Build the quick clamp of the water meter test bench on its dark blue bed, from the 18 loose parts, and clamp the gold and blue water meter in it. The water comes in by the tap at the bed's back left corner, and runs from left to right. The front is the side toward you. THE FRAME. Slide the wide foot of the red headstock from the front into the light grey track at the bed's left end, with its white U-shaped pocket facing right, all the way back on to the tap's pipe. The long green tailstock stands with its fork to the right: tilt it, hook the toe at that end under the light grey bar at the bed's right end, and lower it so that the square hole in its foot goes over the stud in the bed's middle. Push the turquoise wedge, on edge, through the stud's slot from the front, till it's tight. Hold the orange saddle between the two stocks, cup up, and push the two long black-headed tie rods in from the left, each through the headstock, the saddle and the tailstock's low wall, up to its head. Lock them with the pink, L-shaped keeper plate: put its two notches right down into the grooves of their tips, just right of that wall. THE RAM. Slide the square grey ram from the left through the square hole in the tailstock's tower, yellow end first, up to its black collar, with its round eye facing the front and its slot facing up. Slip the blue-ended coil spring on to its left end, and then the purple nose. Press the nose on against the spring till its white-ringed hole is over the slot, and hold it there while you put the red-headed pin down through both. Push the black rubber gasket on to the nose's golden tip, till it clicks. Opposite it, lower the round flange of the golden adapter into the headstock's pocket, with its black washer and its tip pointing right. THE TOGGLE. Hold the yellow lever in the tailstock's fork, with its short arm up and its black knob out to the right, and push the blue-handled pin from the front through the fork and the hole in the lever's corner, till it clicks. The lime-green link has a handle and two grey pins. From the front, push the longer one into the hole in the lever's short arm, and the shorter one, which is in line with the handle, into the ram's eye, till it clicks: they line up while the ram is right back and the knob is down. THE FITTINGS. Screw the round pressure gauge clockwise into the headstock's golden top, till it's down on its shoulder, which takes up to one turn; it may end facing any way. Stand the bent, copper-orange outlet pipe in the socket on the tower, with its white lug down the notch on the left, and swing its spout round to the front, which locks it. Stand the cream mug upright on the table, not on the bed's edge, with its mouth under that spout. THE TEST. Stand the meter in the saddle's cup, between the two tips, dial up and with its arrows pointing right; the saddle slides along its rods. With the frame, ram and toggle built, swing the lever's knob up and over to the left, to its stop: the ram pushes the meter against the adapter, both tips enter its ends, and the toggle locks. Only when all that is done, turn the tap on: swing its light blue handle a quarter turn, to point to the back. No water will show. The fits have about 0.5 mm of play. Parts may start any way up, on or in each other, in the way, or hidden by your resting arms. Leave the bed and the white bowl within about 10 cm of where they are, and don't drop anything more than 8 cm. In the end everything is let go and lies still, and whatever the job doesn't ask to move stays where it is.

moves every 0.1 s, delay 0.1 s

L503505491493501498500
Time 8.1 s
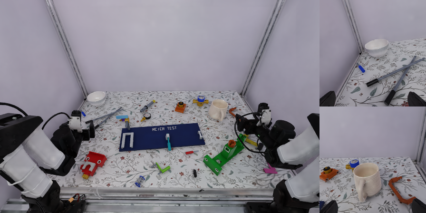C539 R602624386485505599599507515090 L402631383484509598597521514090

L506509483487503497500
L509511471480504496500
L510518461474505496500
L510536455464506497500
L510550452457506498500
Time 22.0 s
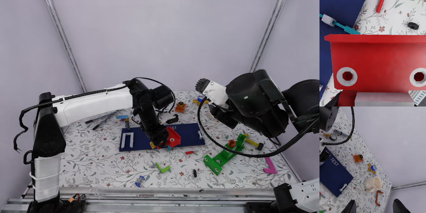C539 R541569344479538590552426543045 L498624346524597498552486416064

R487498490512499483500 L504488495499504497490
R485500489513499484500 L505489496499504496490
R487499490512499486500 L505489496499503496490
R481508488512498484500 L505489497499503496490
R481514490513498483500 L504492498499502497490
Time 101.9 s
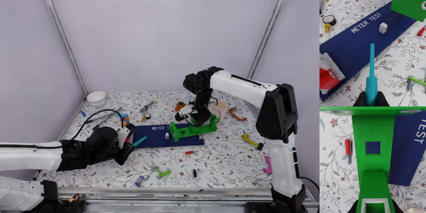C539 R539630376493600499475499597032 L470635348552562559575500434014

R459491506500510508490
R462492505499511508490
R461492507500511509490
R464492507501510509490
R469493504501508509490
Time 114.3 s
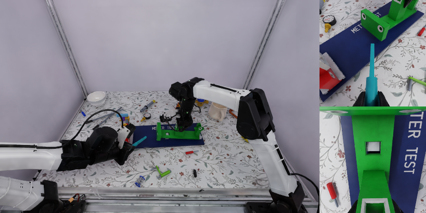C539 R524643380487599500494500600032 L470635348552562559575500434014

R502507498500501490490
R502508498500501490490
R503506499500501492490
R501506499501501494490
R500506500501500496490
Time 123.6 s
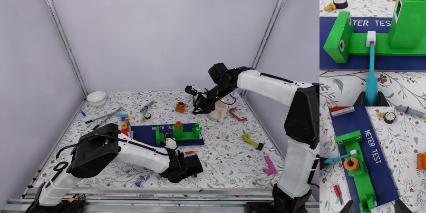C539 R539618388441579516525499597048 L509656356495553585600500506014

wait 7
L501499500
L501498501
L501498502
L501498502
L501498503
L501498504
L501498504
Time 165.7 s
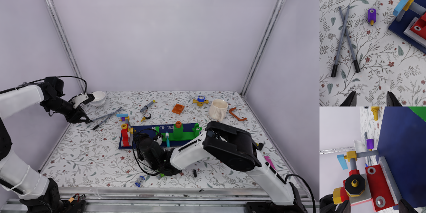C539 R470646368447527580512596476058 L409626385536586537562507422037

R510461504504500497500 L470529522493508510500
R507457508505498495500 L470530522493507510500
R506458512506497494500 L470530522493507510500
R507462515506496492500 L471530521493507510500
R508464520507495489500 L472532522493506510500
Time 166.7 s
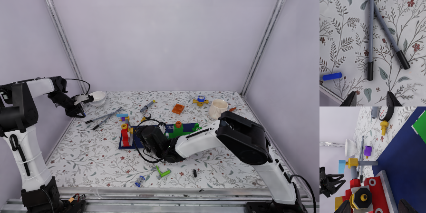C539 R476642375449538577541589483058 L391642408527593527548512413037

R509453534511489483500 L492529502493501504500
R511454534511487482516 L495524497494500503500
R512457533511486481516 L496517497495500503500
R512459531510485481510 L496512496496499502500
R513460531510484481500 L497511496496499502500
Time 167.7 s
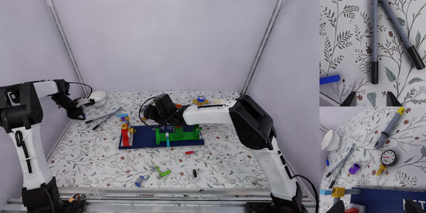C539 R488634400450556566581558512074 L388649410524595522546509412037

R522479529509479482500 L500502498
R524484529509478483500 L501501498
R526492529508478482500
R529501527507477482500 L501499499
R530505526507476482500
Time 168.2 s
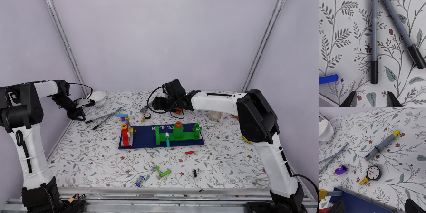C539 R498630412449562560586538534074 L388650409523595521547509412037

R531505524507474483500
R532503525507474485500
R533502524508473487500
R534503522508473488500
R523502513507478492500
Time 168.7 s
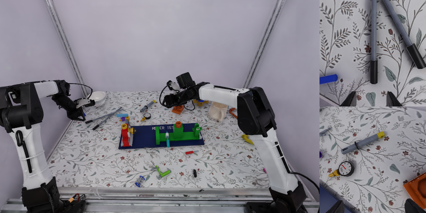C539 R512635423448570549580520557074 L388650409523595521547508412037

R523503512507478493500
R523503512508477494500
R518499512508480496500
R521501514509480498500
R523503514509482498500
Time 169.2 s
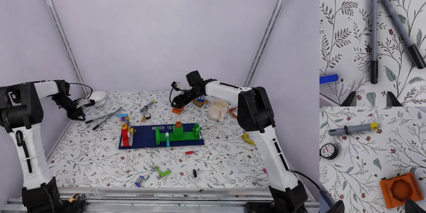C539 R523639428445573540566509574074 L388650409523595521547508412037

R519501514509483499500
R515501513509485500500
R511499511508488501500
R507498509507490501500
R505496509507492501500
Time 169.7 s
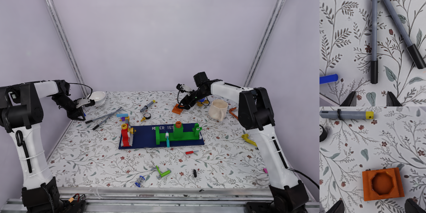C539 R532644432442573535555503584074 L388650409523595521547508412037

R502493508506494502500
R502494507505495502500
R501495508504496502500
R501497509504497502500
R501499508503498503500
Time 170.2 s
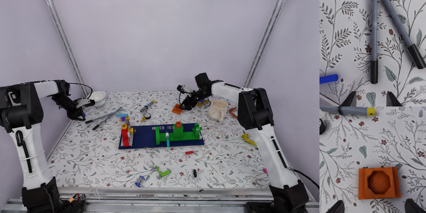C539 R533646433441573534550500587074 L388650409523595521547508412037

R502498507503498503500
R501495507503498503500
R500493507503498503500
R499492506503499503500
R499490506503499503500
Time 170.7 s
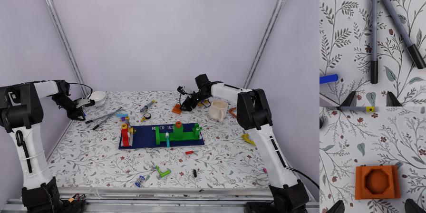C539 R534649433441573533549500587074 L388650409523595521547508412037

R499489506503499503500
R499489506503499503500
R499490505503499503500
R500493504502499502500
R500496502
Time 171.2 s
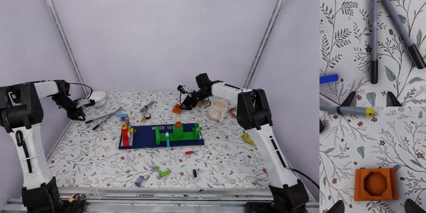C539 R534647434439572534549500587074 L388650409523595521547508412037

R499497502
R499498501
R499498501
hold
hold
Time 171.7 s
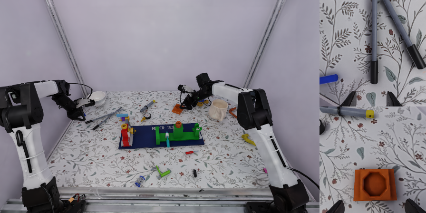C539 R534646435438571534548500588074 L388650409523595521547508412037

hold
R495505503
R490511504
R490512504
R490518502
R491518501
R489515502
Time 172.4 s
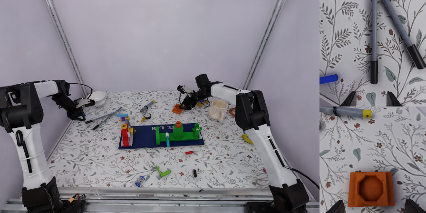C539 R533649437438570535548499588074 L388650409523595521547508412037

R490510501
R491509501
R493509501
R494509501
R493511500
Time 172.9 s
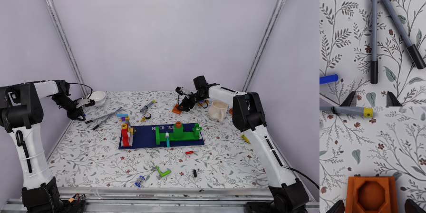C539 R531652438437570535547498588074 L388650409523595521547508412037

R493512500
R492512500
R494509500
R495507499
R497504499
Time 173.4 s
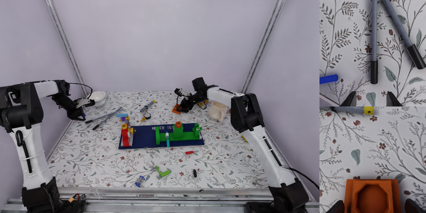C539 R529655438437570534546498589074 L388650409523595521547508412037

R497503500
R497503499
R497503499
R497504499
R498504499
R500504500
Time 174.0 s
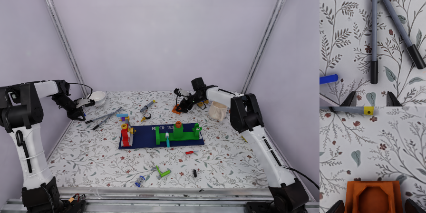C539 R528655438438570535548499588074 L388650409523595521547508412037

R502503500
R502501501
hold
R501499501501500500460
R500500501501500500460
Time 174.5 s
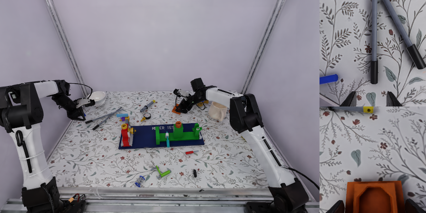C539 R528656438439571535548499587067 L388650409523595521547508412037

R499500500501500500460
R499500500500500500460
R499500500500500500460
R499500500500500500460
L504508501497499499500
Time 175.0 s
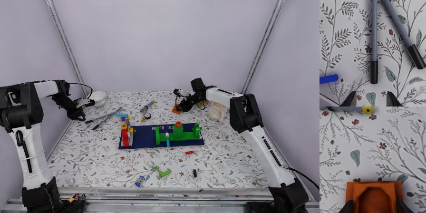C539 R528656438439571535549499587050 L388650409523595521547508412037

L507515502495499498500
L507516502495499498500
L509522503494499498500
L510524503494500498500
L510521506495500498500
L510519505496500499500
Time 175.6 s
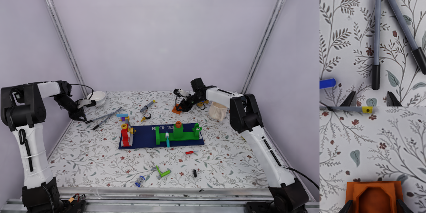C539 R528656438439571535549499587050 L388653411524595519548505413037

L508517502497500499500
L507516500
L506516500
L506518498497500499500
L507521498497501499500
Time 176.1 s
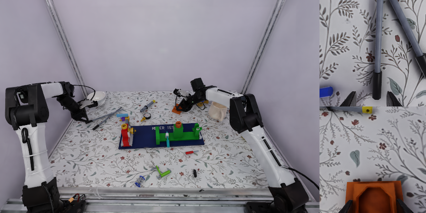C539 R528656438439571535549499587050 L390655412525595517549503413037

L507522497496501499500
L507520497497501499500
L507517497497501499500
L506515497
L506514497
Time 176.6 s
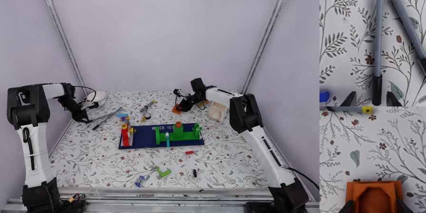C539 R528656438439571535549499587050 L390658412525595516549502413037

L506514497
L506514496
L505513496
L504510497
L501504499
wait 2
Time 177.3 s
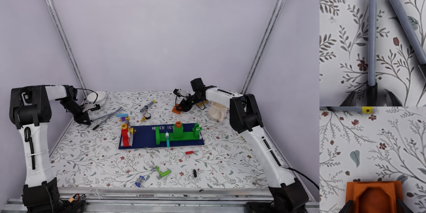C539 R528656438439571535549499587050 L392661411526596514548500412037

L500499500500500500464
L500500500500500500464
L500500499500500500479
L500500499500500500489
L500500499500500500489
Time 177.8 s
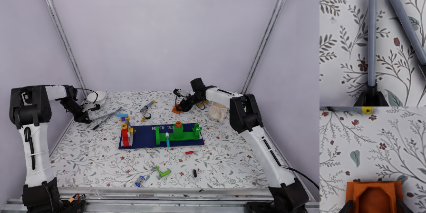C539 R528656438439571535549499587050 L392661411526596514548500412012

L500500499500500500489
R495488493501498500490 L499491499502502501490
R489476486501495500490 L498483499505504502490
R482469475501493500490 L497478492507506502490
R477463465501490500490 L497472484509508503490
R474457459501489500490 L497466479511509504490
R481457469502491501490 L496467488512508504490
R481455471504491502490 L493466490515508504490
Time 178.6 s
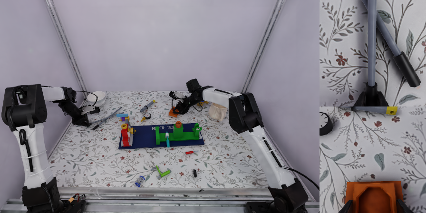C539 R520654429438573528542501591050 L393659404526595514543501410012

R482457469504490502490 L491469489517509505490
R480459463503489502490 L491472479517510505490
R486461472503491503490 L490473487516508504490
R480460468503490504490 L490472490518509505490
R478460464503489504490 L491475488519510505490
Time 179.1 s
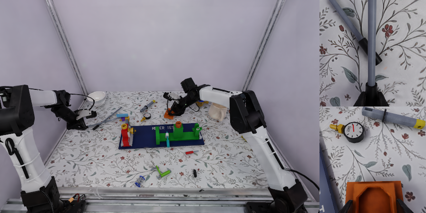C539 R513648419436574523534500594050 L393655394525594521534512407013

R477461459503488503490 L492479478519511505490
R475460457503488503490 L493478472521513506490
R474460458503487504490 L492478473524514507490
R481463466503490504490 L493480480522513507490
R484466467502490504490 L494484481521513508490
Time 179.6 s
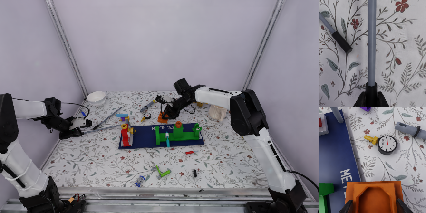C539 R503644406434573515522500597050 L393652379525591533523527406013

R485469464501490503490 L496487481521513508490
R481468459501488503490 L497491480519511508490
R478466455501487503490 L498491484517508507490
R480466459501488504490 L497489496514506506490
R480468457501488503490 L499492500511504504490
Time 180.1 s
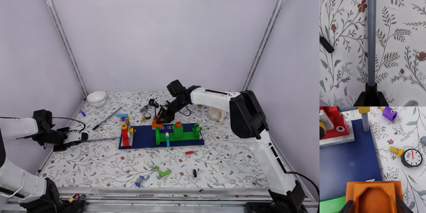C539 R494641395433574508512500599050 L395653367524587544511542410013

R482469458500489503490 L500494502508503503490
R481469456500488502490 L503496500507503502490
R488470466500491503490 L501494502506503502490
R492455473501492504490 L500492506506503502490
R495439483502494505490 L498490509506502502490
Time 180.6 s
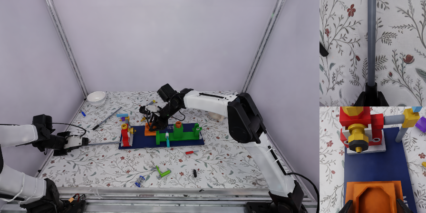C539 R485640381434575498500503600050 L396655364525586546508545411013

R497431488503495505490 L498490509506502502490
R496423495505496508490 L498490508506502502490
R498428497505497508490 L499490507505502502490
R502444495503497506490 L499491506505502501490
R503476494502497504490 L499493505503501501490
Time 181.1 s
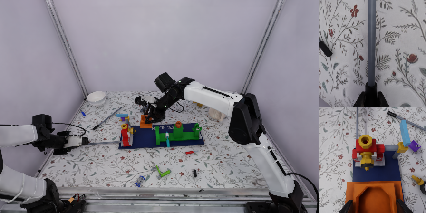C539 R482622381430572500498498600050 L396653365524584548507548412013

R505509493500497502490 L499496504
R506532492 L499497503
R504518495501498503490 L499497503
R499505499505498507490 L498498503
R495496503507498509490 L498498503
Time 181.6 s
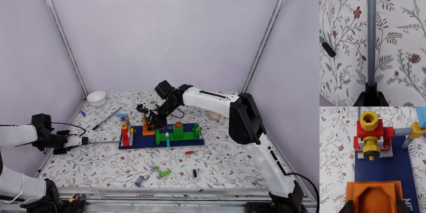C539 R484635378434575496498504600050 L396653365524584549506549413013

R496498502507498509490 L499498502
R497498501506498508490
R496496501506498508490
R496493501505498507490
R496487501505498507490
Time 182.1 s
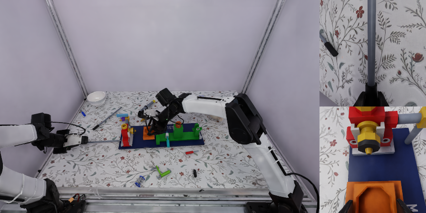C539 R484644379432574497497501600050 L396652366524583550506550413013

R498488500504498506490
R499492498502498505490
R501494496501498503490
R501494496501498503490
R501496496501498503490
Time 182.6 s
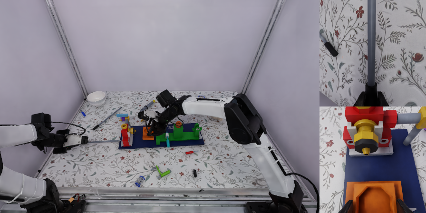C539 R483645379431572499497499600050 L396652366524583550506550413013

R502499495500498502490
R502500495500498502490
R501497496500498503490
R501497496500498503490
R501496496500498502490
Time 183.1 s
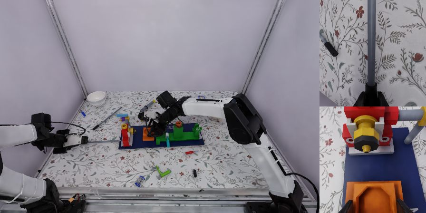C539 R483647379431572499497499600050 L396652366524583550506550413013

R501495496500498502490
R501495496500498502490
R501495496500498502490
R501495496500498502490
R501493497501498502490
R500491499501498502490
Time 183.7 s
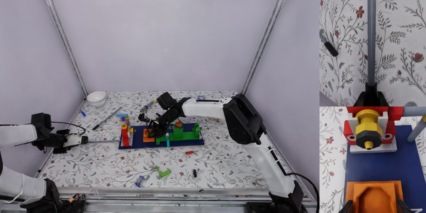C539 R484648378431572498497500600050 L396652366524583550506550413013

R499489501502499502490
R499489501502499502490
R499489502
R499490502
R500491502
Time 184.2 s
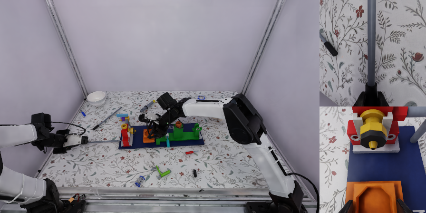C539 R484648377430572497495500600050 L396652366524584550506550413013

R499495501
R500498501
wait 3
R502501501 L502500500
R505502503 L503499500
R505502503 L503499500
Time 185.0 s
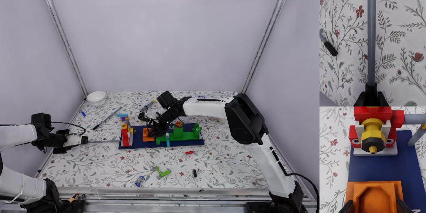C539 R484646378430571497495498600050 L396652366524584549506550413013

R506502502 L504499500
R506502502500501498490 L504498500
R507502502 L504498500
R507503502 L504499500
R507503502 L503500499
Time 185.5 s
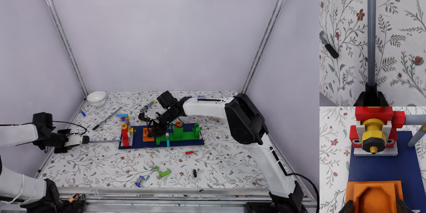C539 R484646377429571497494498600050 L397652366524584549505550413013

R507503502 L502500499
R507504502
R507504502500502498490
R507504501
R505504501
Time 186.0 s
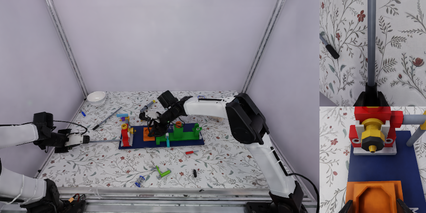C539 R485645378430571497494498600050 L398651366524584550506550413013

R501502501
L501502499
L501502499
L501502499
L500502499
